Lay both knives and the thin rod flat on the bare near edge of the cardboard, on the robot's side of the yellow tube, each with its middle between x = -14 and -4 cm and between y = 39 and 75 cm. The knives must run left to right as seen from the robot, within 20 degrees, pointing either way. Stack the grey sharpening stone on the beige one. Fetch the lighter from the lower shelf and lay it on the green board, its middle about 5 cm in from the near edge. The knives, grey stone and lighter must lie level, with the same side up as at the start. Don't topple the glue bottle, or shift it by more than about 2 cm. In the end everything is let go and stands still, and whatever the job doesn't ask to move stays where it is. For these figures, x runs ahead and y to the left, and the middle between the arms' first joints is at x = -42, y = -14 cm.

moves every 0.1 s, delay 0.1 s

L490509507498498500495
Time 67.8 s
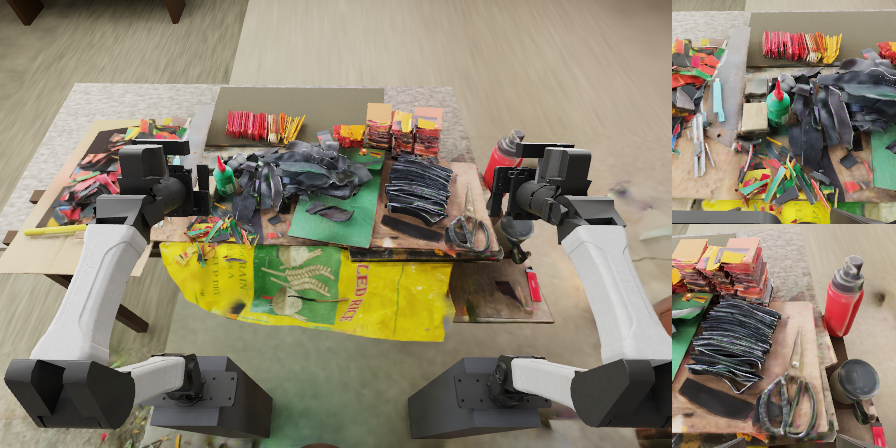C558 R594669365501568573600500498074 L423668365501566575600500498074

L480517515496497500495
L474525521494496499500
L471532524492497499500
L473533524492498499500
L475528524493499500500
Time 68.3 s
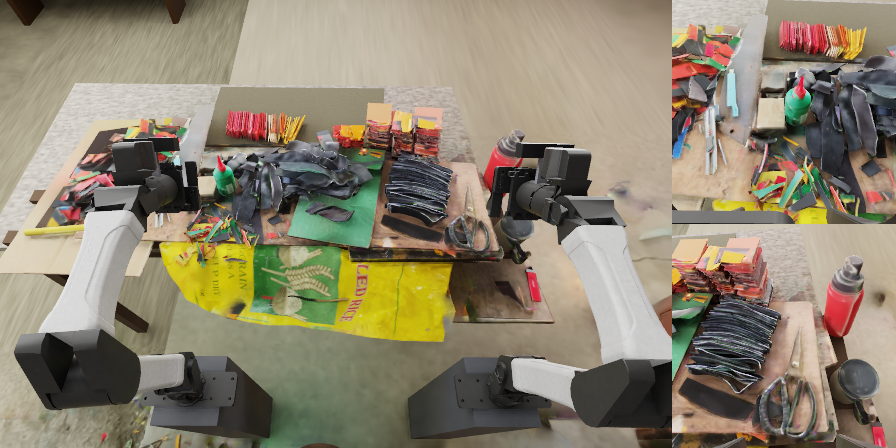C558 R594669365501568573600500498074 L416674369497569572600500505068

L475526526494499500492
L474527526494499499492
L474529525494498499500
L473531523493498499500
L473532523493498499494
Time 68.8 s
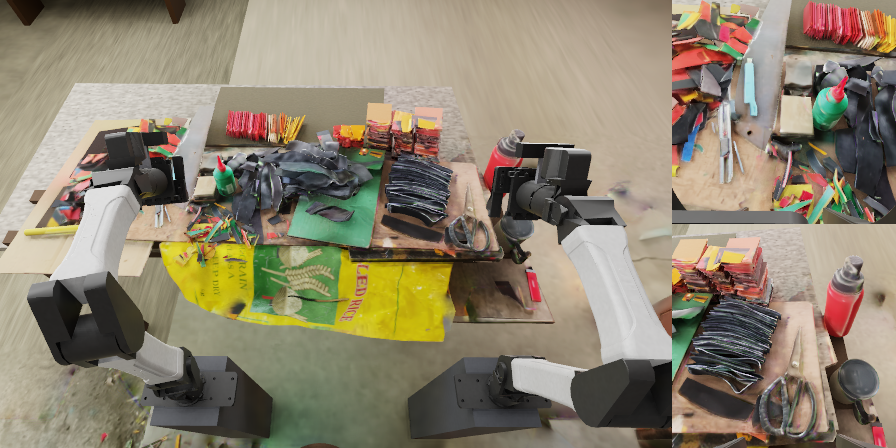C558 R594669365501568573600500498074 L403684379493576565599499512062

L473531523493498499495
L472532523493498499495
L472533522493498499500
L473533521493498499500
L472535520492497499500
